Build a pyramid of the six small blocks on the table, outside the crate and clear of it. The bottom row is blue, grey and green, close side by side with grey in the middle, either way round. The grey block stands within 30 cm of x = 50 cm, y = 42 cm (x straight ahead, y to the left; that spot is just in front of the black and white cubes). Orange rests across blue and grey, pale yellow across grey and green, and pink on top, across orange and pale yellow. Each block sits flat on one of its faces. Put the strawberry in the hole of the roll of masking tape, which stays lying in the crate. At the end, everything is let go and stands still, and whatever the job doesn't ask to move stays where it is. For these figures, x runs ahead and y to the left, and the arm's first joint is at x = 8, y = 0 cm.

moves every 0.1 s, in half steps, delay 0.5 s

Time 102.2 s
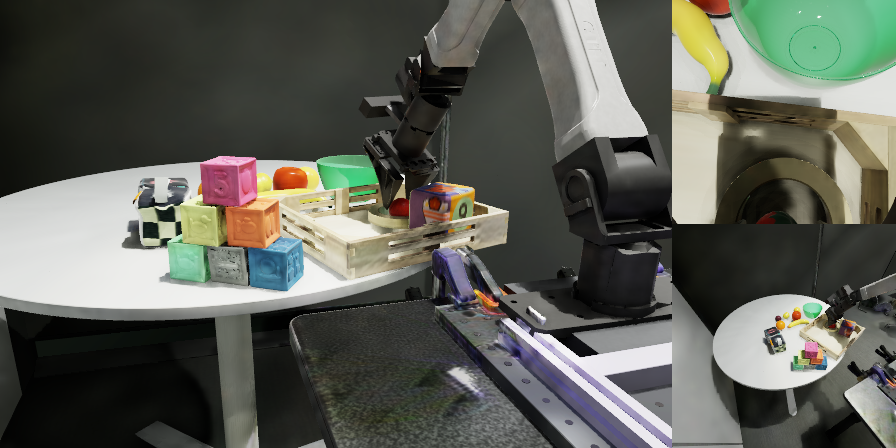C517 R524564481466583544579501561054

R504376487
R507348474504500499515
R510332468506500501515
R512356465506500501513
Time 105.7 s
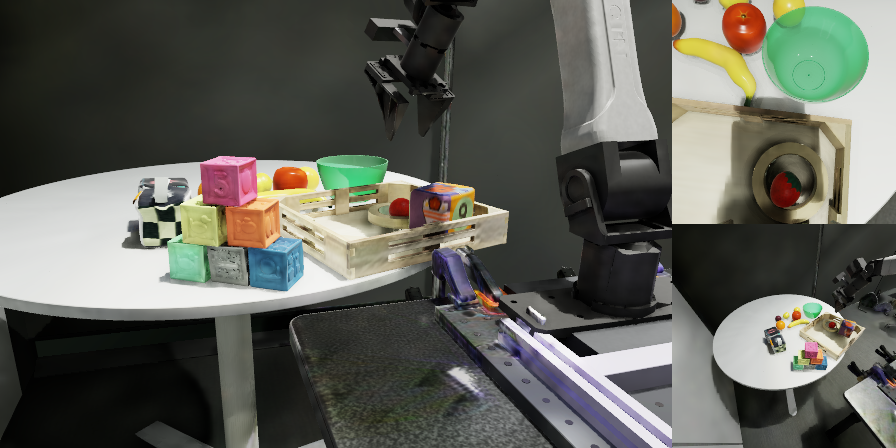C517 R526532475466583543579501561073

done
